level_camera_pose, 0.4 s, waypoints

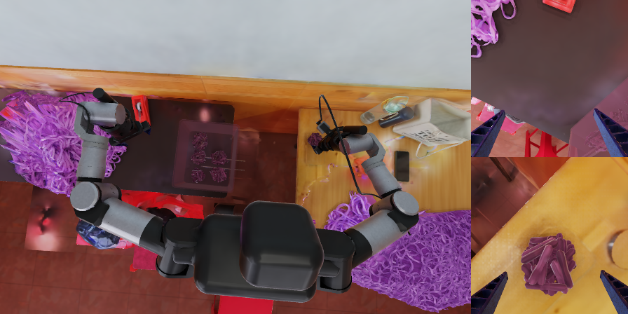R 428 1110 202, -21 94 27, 74 -3 67, 103. L -432 955 177, -5 100 -6, 87 7 48, 102. Camera 1154, 0 100 10, 100 0 0
R607777300479594527574497567103 L392739294495600494587507548102

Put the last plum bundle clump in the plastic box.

R606788301478594528575498566099 L392739294495600494587507548103
